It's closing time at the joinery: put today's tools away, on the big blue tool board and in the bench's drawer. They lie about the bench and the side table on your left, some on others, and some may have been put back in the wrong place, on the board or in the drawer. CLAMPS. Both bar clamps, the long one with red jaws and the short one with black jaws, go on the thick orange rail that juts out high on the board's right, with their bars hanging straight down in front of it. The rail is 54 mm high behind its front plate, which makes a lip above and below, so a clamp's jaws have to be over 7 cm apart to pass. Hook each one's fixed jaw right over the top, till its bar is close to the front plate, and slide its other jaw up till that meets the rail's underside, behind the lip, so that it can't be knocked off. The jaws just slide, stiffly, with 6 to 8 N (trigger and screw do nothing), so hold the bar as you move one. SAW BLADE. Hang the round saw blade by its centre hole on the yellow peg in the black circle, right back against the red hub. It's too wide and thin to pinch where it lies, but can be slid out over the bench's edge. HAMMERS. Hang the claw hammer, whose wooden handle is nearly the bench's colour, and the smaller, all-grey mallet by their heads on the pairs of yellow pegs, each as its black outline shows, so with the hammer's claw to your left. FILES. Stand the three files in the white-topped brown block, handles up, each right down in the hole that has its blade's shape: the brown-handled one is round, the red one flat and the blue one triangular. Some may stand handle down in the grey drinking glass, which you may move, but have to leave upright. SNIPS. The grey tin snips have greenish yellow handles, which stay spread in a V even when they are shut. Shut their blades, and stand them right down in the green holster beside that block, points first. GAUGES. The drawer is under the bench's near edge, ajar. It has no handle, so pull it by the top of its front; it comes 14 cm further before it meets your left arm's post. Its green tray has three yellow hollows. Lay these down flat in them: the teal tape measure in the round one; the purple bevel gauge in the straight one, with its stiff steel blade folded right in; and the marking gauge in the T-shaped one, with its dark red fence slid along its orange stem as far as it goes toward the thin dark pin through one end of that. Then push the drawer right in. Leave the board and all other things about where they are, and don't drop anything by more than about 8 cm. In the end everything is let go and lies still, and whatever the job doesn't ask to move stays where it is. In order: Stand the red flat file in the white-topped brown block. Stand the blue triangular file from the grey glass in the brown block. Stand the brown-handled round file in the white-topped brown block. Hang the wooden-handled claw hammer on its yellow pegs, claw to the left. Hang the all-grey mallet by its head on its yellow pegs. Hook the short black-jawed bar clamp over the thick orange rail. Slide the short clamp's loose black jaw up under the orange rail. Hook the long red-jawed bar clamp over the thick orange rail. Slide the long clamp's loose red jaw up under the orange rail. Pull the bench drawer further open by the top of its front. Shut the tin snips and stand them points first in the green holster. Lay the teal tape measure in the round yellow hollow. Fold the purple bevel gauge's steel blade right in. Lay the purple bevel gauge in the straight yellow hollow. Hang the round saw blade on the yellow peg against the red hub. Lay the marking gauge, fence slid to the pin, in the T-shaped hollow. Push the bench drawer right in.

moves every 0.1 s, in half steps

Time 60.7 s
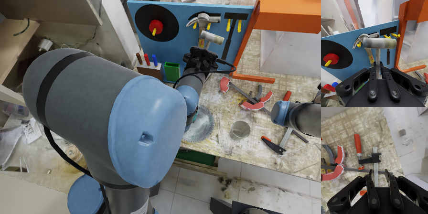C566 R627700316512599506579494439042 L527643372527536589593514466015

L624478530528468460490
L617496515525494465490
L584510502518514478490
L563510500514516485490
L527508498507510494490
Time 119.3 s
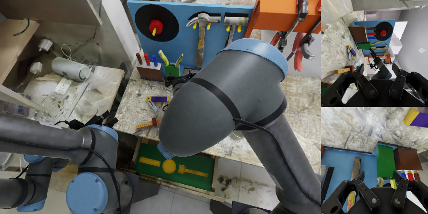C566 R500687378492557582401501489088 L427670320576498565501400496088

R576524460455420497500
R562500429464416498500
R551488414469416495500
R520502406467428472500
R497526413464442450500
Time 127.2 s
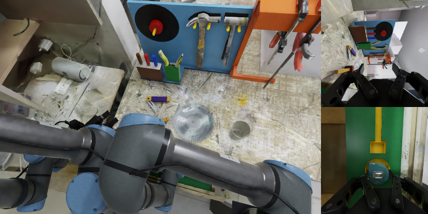C566 R474779274517599496479500402062 L427670320576498565501400496088

R500500500500500500514
R500500500500500500514
R500500500500500500514
R500500500500500500510
hold
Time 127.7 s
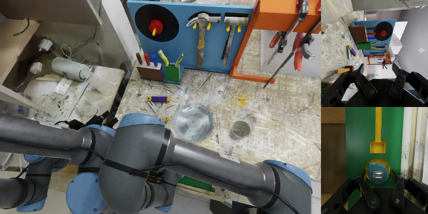C566 R474779274517599496479500402076 L427670320576498565501400496088

hold
R499476498 L507510508495502504500
R499450498 L515518514489504505500
R502404493498496501500 L532536530479508513500
R507378488498494501500 L541546538472510519500
R535370477489470505500 L554556548464512526500
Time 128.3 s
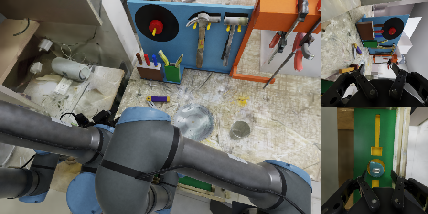C566 R475762273517599496483498401076 L433677326578515561511401510088

R560384471481450508500 L558560554461512529500
R580418468481424506494 L559554551459510531500
R581442469488416502494 L554546547461510530500
R572458474503410489485 L545534539466508531500
R561458482515412479490 L543530537466506533500
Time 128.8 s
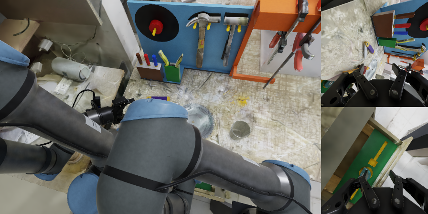C566 R492746266521598499542490410065 L444688336574550545536414537088

R545456489524416468482 L536524531469502536500
R540458494525418465491 L534520529470498538500
R531458499521420460483 L529516527473494542500
R532462501518420455491 L529514527476490545500
R524462503514424448484 L528514523480486546500
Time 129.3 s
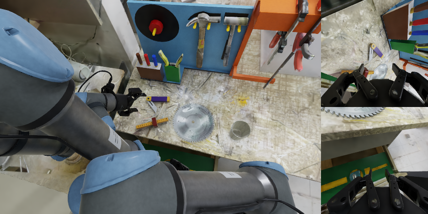C566 R501737266540585535585481451043 L452693343551580532558441556088

R520464504513426446492 L528512523483482547500
R510462505512430442493 L527510519487480548500
R506460505511432440500 L528510517490478549500
R502458506512434436500 L529510514494478550500
R502456506512434436500 L531508514494476550500
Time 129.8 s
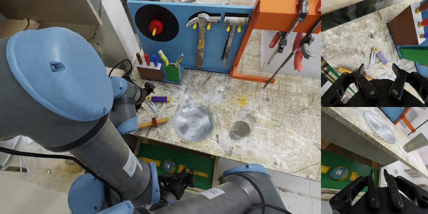C566 R504727267546558567581441496036 L458695347511595529564471571088

R498456507513436433500 L531506512499476551500
R498456507513438431500 L530506508500474550500
R493454506514442429500 L531506505505476551500
R493454506514442429500 L531504505507476552500
R491456505514450435500 L528502504511478549500
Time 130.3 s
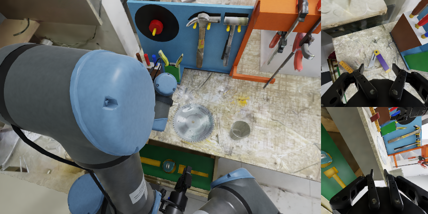C566 R502717268531527591534407516036 L465696349467589530556494583088

R491460505514456442500 L526502503511480545500
R493470504512468457500 L519502501507486531500
R495478504509476468500 L515502500505492524500
R499488502504490484500 L506502498503496510500
R500494500502496493500 L504502499
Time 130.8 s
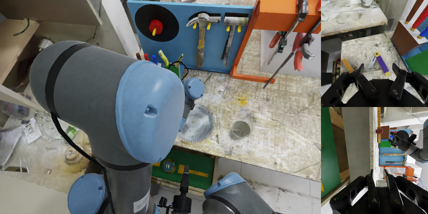C566 R501712269518514597503401514036 L468696349446579530549500587088

hold
hold
hold
hold
L488522510
L476542518501500502500
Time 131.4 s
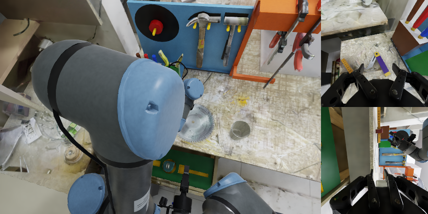C566 R501712269517514598503401513036 L467698350447579530549499587088

L458572527
L451584531501498504500
L457578525
L471562515
L485542505
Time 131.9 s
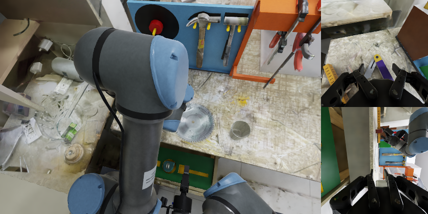C566 R501712269517514598503401513036 L459714355445578530548500588088

L489538503
L494522502
L498510501
hold
hold
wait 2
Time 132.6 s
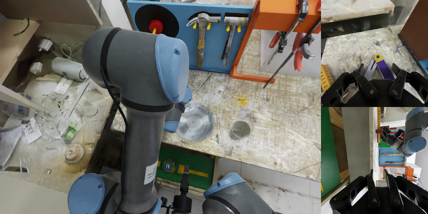C566 R501712269517514598503401513036 L457718355445578530548500588088

L500500500500500500485
L500500500500500500485
L502498499500500500475
L504496499500500500489
L506494498500500500477
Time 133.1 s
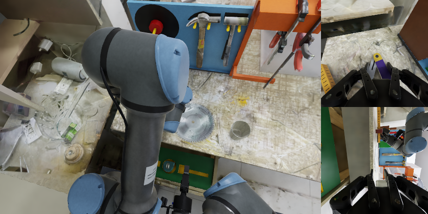C566 R501712269517514598503401513036 L458717355445578530548500588061

L505494496500500500487
L503494497500500500475
L503492497500500500487
L501496498500500500468
L502496499500500500480
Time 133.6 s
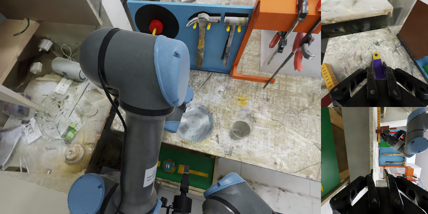C566 R501712269517514598503401513036 L459716355445578530548500588031

L499500498500500500467
L499500498500500500471
L499500498500500500471
L500500500500500500471
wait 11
L500500500500500500514
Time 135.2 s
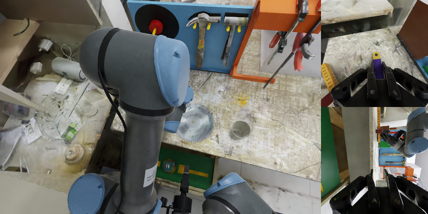C566 R501712269517514598503401513036 L459716355445578530548500588030

L500500500500500500511
L500500500500500500511
hold
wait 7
L502500499
L503500497498498501500
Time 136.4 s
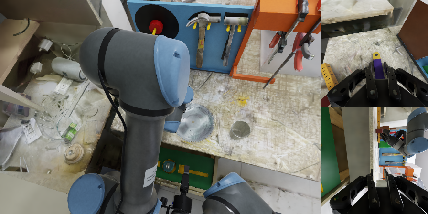C566 R501712269517514598503401513036 L459716355445578530548500588040

L513500494498490501500
L520500492499484498500
L523498493501484498500
L519498492499486498500
L511498497499492498460
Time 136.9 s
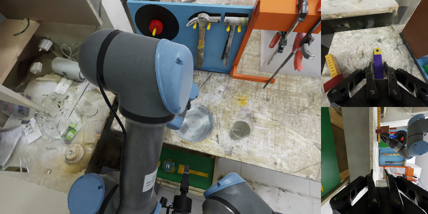C566 R501712269517514598503401513036 L463716353443579524539500592039

L506498500500496500460
L501500502500500500462
L501500502500500500472
L500500500500500500472
L498500501500500500472
hold
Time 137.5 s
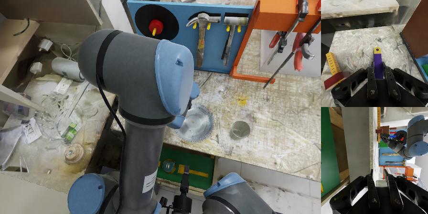C566 R501712269517514598503401513036 L463716353443579523538500593028

hold
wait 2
L506482500500506500490
L511464503499510498490
L551454510498536494490
L583460513497560490490
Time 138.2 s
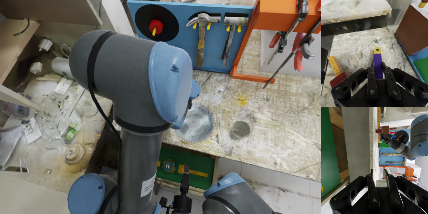C566 R501712269517514598503401513036 L468710354448580530550500586028

L614472512498580492490
L620480510501584496490
L630490509504584501490
L631494506507584502490
L633498518507582504490
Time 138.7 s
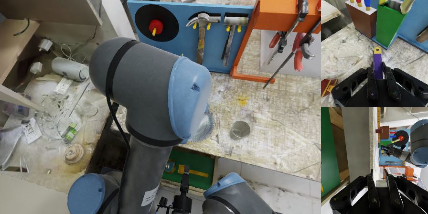C566 R501712269517514598503401513036 L497706357479580557593498537028

L631498532507582502490
L615502543507574502490
L599502545509568502490
L570512539509552502490
L552522533509540502490
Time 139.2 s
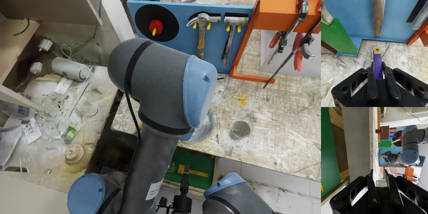C566 R501712269517514598503401513036 L520707366511576565599499484028

L528530517505522503490
L516530510502512501490
L505522503
L504518501
L500508500
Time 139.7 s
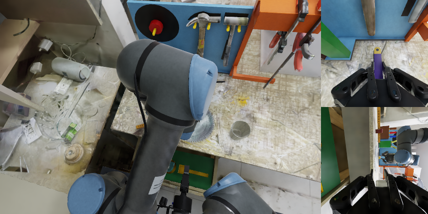C566 R501712269517514598503401513036 L522712367516575565597500477028

L500504500
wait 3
L502506499
L501512498
L501518496
L500518494
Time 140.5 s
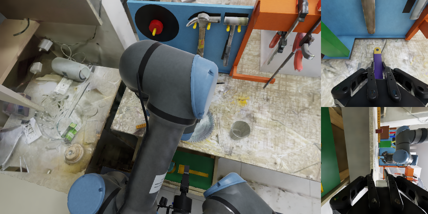C566 R501712269517514598503401513036 L522714367516575565597500477028

L499512490
L497506484
L495504476
L495502476
L493502471
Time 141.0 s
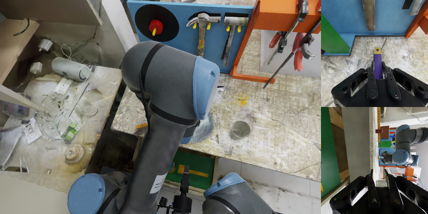C566 R501712269517514598503401513036 L521715363516574565597500477028

L493502464
L492502461
L492502459
L492502459
L491502457
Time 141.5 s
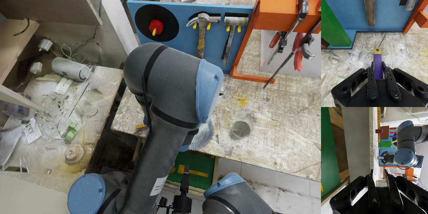C566 R501712269517514598503401513036 L520715355516574565597500477028

L491502457
L489502457
L490502461
L492502465
L496502478
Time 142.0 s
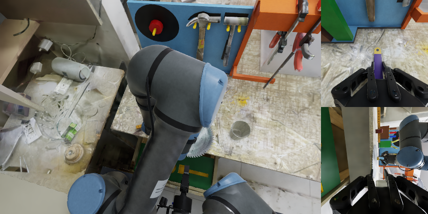C566 R501712269517514598503401513036 L518715347516574565597500477028

L498502488
hold
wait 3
L500480508
L501460516
L478420530504502499490
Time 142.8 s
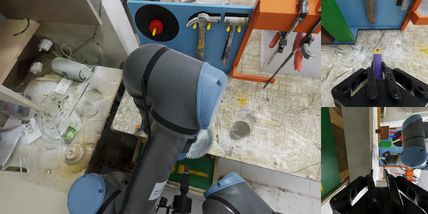C566 R501712269517514598503401513036 L517710347516575565597500477028

L452400533507502496490
R503512510506500498500 L412398535511502495490
R505524517511500497500 L393412532513502494490
R508532527517500495500 L377422529518502497490
R509532529520500496500 L377420529520502496490
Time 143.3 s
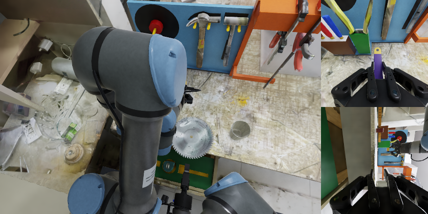C566 R502716272517506598501400506036 L496690354519567571597499475028

R507526531516500497500 L380418530522500497490
R507518531510500497500 L382416531522498496490
R507508531 L386414538522498497490
R507504531 L386414545524498497490
R507502529 L401426553528504496490
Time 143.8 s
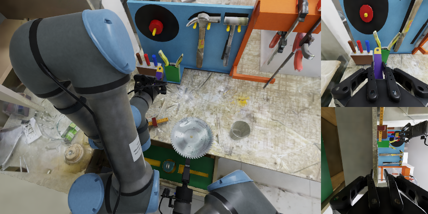C566 R503719279517500598500400500036 L469671363521553582597501475028

R507498531 L416438554531510493490
R509498529 L448464543527514492490
R509498529 L467478529520514492490
R505500517 L489494512511510495490
R503500510 L493496506504504499490
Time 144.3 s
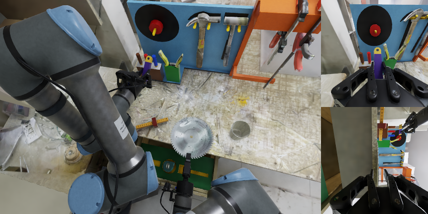C566 R504719284517500598500400500036 L460664370531537587594500467028

hold
hold
hold
hold
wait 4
R500500500500500500465
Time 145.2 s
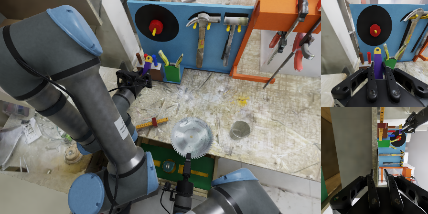C566 R504719284517500598500400500035 L460664370530538587594500467028

R500500500500500500465
R500500500500500500466
R500500500500500500481
R499476496499502502495
R498452492
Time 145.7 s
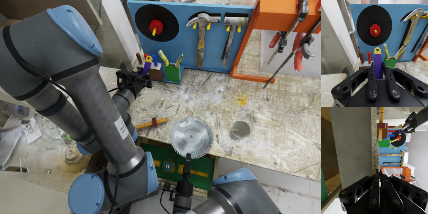C566 R504717284518501598500400501004 L460664370530538587594500467028

R505414467486516508500
R512396444474528512500
R530394418454542520497
R542406410442548524497
R561412425434550524497
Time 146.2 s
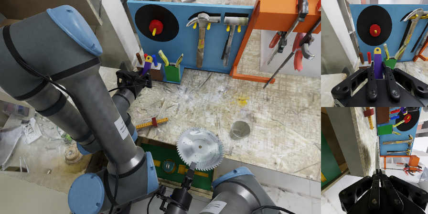C566 R510695269541533585517406528004 L460664370530538587594500467028

R571410445434548524497
R579410487435544526497
R576412510431544529497
R542408556438532529497
R506406582446522529497
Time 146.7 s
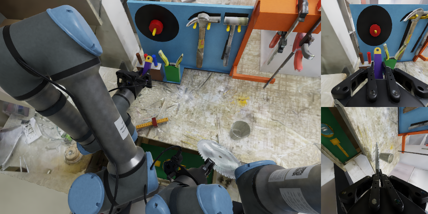C566 R524674270551577540549437560004 L460664370530538587594500467028

R473406606461508524497
R466410608471504521497
R458414609480496516497
R456416609482494516497
R454418612484490515497
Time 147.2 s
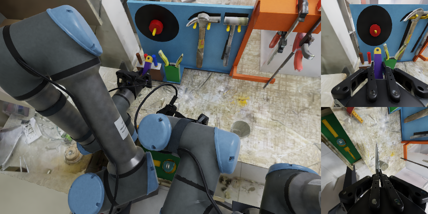C566 R515654295538590522557459572004 L460664370530538587594500467028

R452418612484490517497
R453420614488488514497
R453422614489488514497
R458424617489486514497
R460424617490486516497
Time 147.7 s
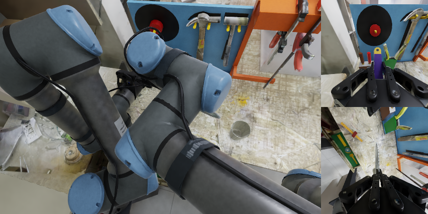C566 R505636322525596515553473580004 L460664370530538587594500467028

R465424619492484515497
R465424619494484514497
R465424621494484514497
R465424621493484517497
R464426622493484519497
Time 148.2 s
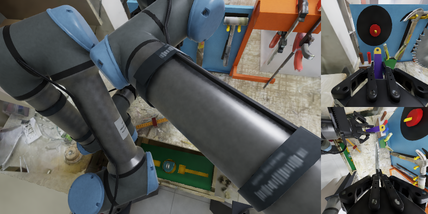C566 R497619350512599512545484588004 L460664370530538587594500467028

R461430620494482521497
R455436622494482523497
R454438625494482523497
R451448630495480526497
R449456630495480526497
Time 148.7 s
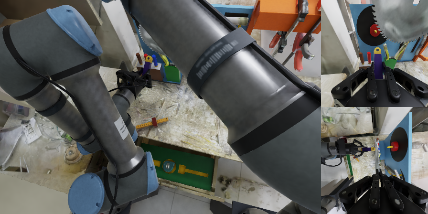C566 R486605379492599508533495594004 L460664370530538587594500467028

R446496625497482526497
R440528618498484521497
R451570581500490515497
R463586551500494508497
R480586516
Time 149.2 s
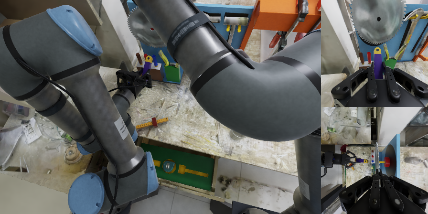C566 R476615399478597506525500597004 L460664370530538587594500467028

R486574510
R492552500
R493540498
R495526497
R498518499
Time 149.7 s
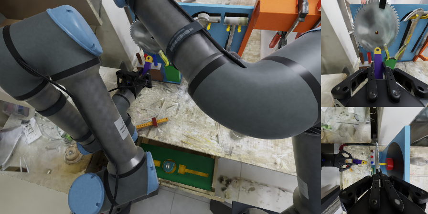C566 R475626399478597505524500597004 L460664370530538587594500467028

R498508499
hold
R498498499
R498496499
R498496499
R498496499
R498496499
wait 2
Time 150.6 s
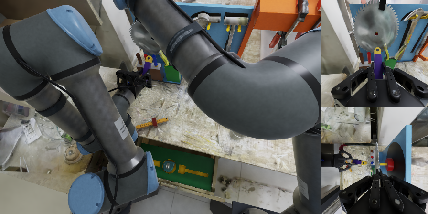C566 R475627399478597505524500597004 L460664370530538587594500467028

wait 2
R500496508504502499497
R502492514508502498497
R503494511508502498497
R501498504
hold
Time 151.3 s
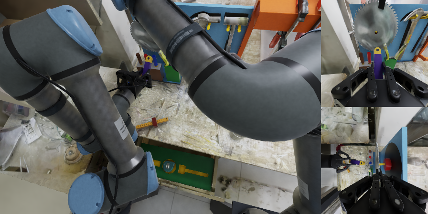C566 R475626401479597509525496597004 L460664370530538587594500467028

hold
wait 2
R502500508
R503500511
R505502515
R507504515
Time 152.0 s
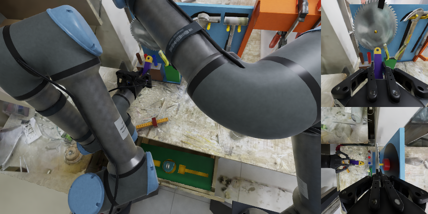C566 R475625403479597509525496597004 L460664370530538587594500467028

R506504519
R507504523
R509502529
R509502529
R508504527
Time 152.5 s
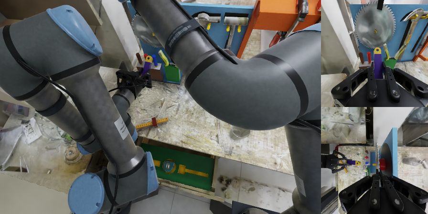C566 R476625408479597509525496597004 L460664370530538587594500467028

R506504521
R505504515
R503504511
R504504507
R503504503
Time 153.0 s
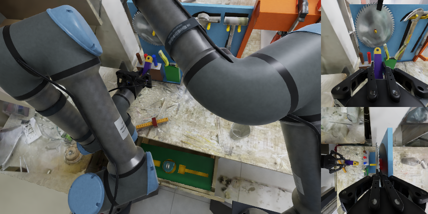C566 R477625411479597510525496597004 L460664370530538587594500467028

R502504501
R502504501
hold
hold
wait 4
R500500500500500500514
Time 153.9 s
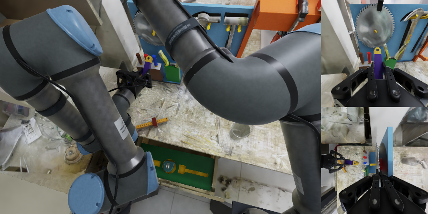C566 R477626411479597509525496597004 L460664370530538587594500467028

R500498500500500500509
R500498500500500500509
hold
hold
hold
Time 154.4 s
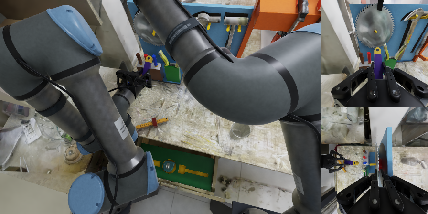C566 R477625411479597509525496597012 L460664370530538587594500467028

hold
R502478499 L507504494498496499490
R506454498 L514506485494492500490
R513426496 L526518463475474499490
R521418494 L533528448461458501490
R530420489 L534542412454444499490
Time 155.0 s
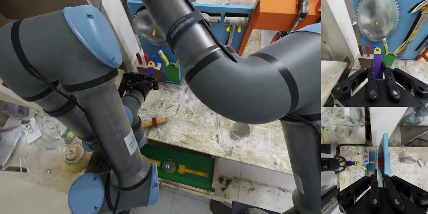C566 R480613410479597509525496597012 L464668363514553584599496486028

R536424487 L529550389456440499490
R547440477 L525560367461442495490
R556444473501502504500 L525560367465444496490
R571464458499506504500 L522564366472446496490
R577474452498508507500 L522558366474446497490
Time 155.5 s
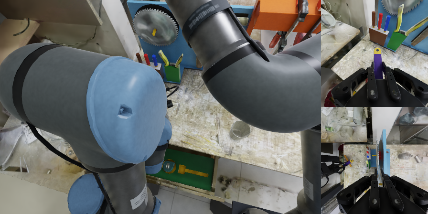C566 R492602403478597509527498596012 L470682333481575563594496533028

R580480447500508506510 L518556365480450498490
R578480447502508508510 L515554364483452499490
R574480448504508507527 L512560365487454498490
R573480451506508507518 L508564368487454498490
R571482451506508507534 L506574373488456495490
